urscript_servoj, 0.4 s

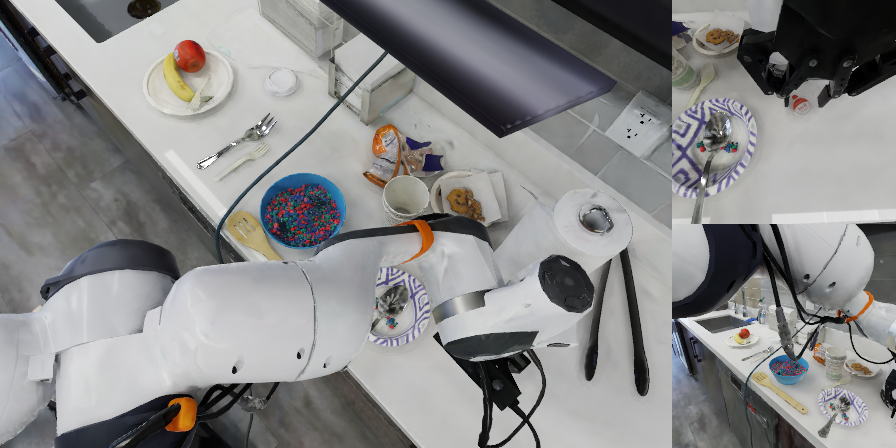R joints -36 48 -2 -72 2 120 -29, 598 -446 51, -2 2 -100, -16 -99 -1, 55. Camera 302 -369 876, 34 30 -89, 66 -75 0
servoj([-0.6247, 0.8383, -0.0265, -1.2621, 0.0341, 2.0950, -0.5109])
rq_move(96)

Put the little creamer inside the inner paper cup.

servoj([-0.6241, 0.8446, -0.0265, -1.3003, 0.0341, 2.1564, -0.5125])
